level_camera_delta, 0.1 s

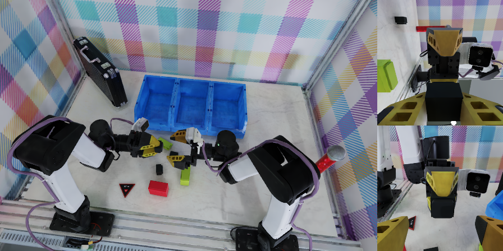R -41 670 369, -99 0 11, 11 -1 99, 71. L -92 675 376, 99 -1 -10, -1 -100 1, 31. Camera 833, 2 82 57, 100 -2 0

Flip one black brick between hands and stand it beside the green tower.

R484503502499502499501 L500500500500500500492
